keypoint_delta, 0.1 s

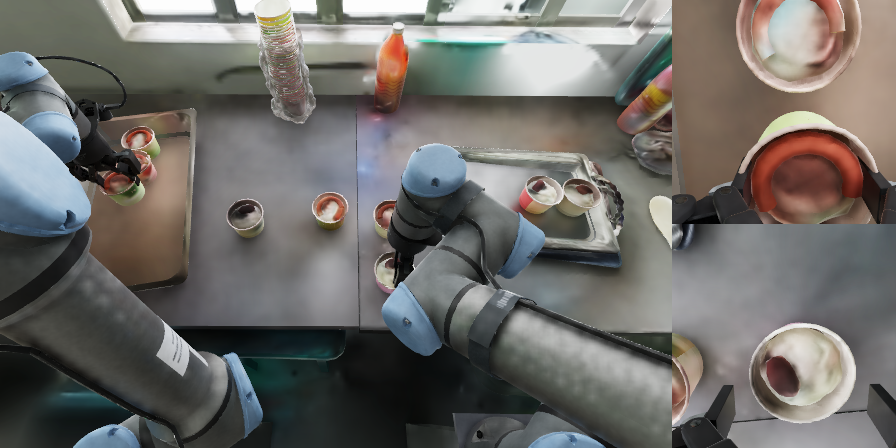R 124 654 278, 0 100 0, -11 0 -99, 87. L -523 655 483, 0 100 1, 99 0 16, 69. Camera 748, -1 87 49, 100 1 0

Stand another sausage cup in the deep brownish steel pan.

R497502498500501504499500495 L497506500496500498504500499
